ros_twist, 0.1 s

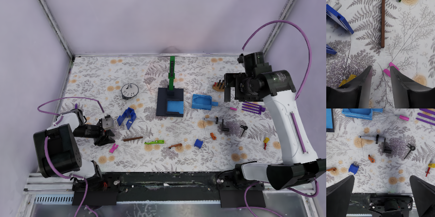R 258 -268 280, 54 0 -84, 0 -100 0, 87. L 193 251 54, 15 -80 -58, -97 -22 5, 28. Camera -192 20 958, 51 0 -86, -1 -100 0

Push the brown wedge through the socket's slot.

right_twist: {linear: {x: 0.000, y: 0.000, z: 0.000}, angular: {x: 0.00, y: 0.00, z: 0.00}}
right_gripper: {position: 0.087}
left_twist: {linear: {x: -0.001, y: -0.021, z: -0.013}, angular: {x: -0.07, y: -0.11, z: -0.07}}
left_gripper: {position: 0.028}
